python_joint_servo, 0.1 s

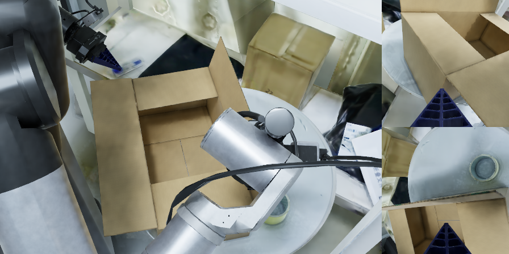R joints -13 -45 0 -122 -64 82 -37, 371 -197 308, 41 42 -81, -29 -79 -55, 0. L joints 39 31 8 -97 -56 -56 12, 179 257 197, 65 -66 -38, -61 -75 25, 0. Camera 111 -539 958, 20 56 -80, 94 -34 0
right.servo_j([-0.228, -0.782, -0.006, -2.137, -1.109, 1.428, -0.641])
right.gripper.move(0.000)
left.servo_j([0.679, 0.539, 0.143, -1.693, -0.983, -0.982, 0.203])
left.gripper.move(0.000)

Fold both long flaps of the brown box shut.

right.servo_j([-0.319, -0.776, 0.006, -2.053, -1.112, 1.455, -0.588])
left.servo_j([0.649, 0.495, 0.165, -1.540, -0.944, -1.090, 0.331])
